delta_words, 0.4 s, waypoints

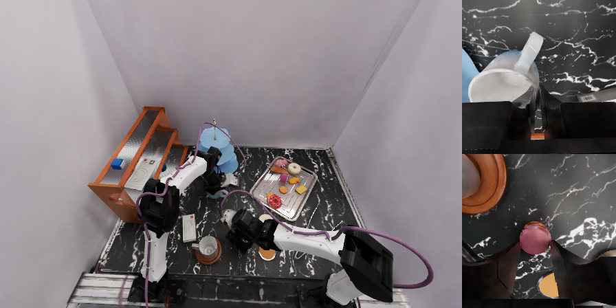R 50 807 254, -44 86 27, 53 0 85, 43. L -68 771 460, 33 94 -3, -7 0 -100, 7. Camera 847, 1 74 68, 100 -2 0

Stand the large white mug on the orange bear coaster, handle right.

R right 5 down 18 near 3 tipnear 2 tipright 2 close 43 L close 7
